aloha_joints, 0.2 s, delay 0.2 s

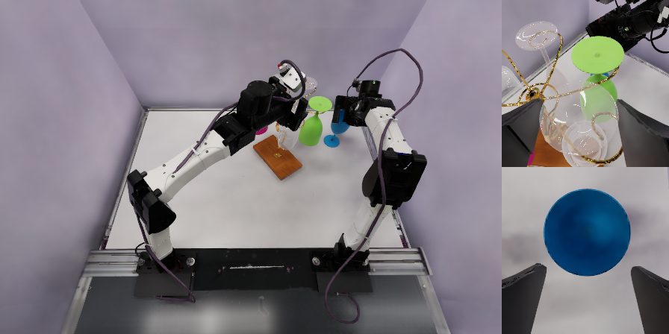R joints -9 114 105 -39 1 0, 509 -384 180, 66 -10 -74, -16 -99 0, 85. L joints -48 108 111 -10 1 1, 383 -128 384, 65 -75 -12, -76 -65 -3, 70. Camera -110 10 853, 51 0 -86, 0 -100 0
[-0.843, 1.877, 1.935, -0.179, 0.015, 0.021, 0.81, -0.149, 1.987, 1.824, -0.676, 0.010, 0.006, 0.99]

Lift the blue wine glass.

[-0.879, 1.752, 1.776, -0.087, 0.008, 0.026, 0.63, -0.149, 2.122, 1.877, -0.599, 0.014, 0.005, 1.00]
